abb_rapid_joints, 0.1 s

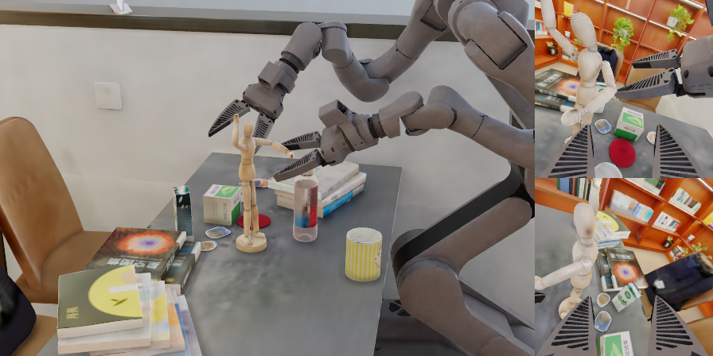R joints -23 -26 -40 -135 -25 -74 56, 536 74 231, 54 57 -62, 84 -36 40, 100. L joints 97 0 17 -162 -14 51 15, 415 82 190, 87 -20 -44, -6 -95 30, 103. Camera 363 1788 845, 5 -92 -38, -100 -5 0
T_ROB_R: MoveAbsJ [-23.4,-26.0,-39.7,-135.4,-24.8,-73.6,56.2], vmax, fine, tool0;
T_ROB_R: g_MoveTo 100.1;
T_ROB_L: MoveAbsJ [96.5,0.3,16.5,-161.7,-13.6,50.8,14.6], vmax, fine, tool0;
T_ROB_L: g_MoveTo 103.5;

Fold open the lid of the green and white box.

T_ROB_R: MoveAbsJ [-12.1,-28.6,-45.8,-130.0,-24.5,-72.0,64.1], vmax, fine, tool0;
T_ROB_R: g_MoveTo 101.2;
T_ROB_L: MoveAbsJ [90.0,1.2,22.1,-159.8,-9.6,55.8,19.2], vmax, fine, tool0;
T_ROB_L: g_MoveTo 104.3;
